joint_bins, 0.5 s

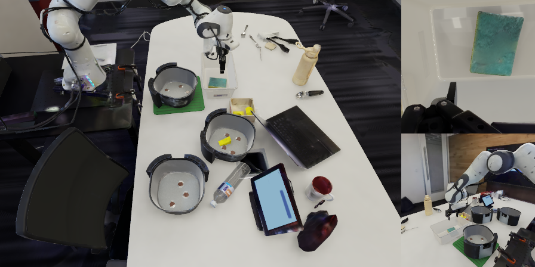R joints 8 52 -6 -88 5 141 8, 705 31 154, 2 -3 -100, 15 99 -2, 86. Camera 443 -1034 1120, 7 55 -83, 99 -13 0

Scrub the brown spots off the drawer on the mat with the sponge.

128 146 131 137 130 137 130 249
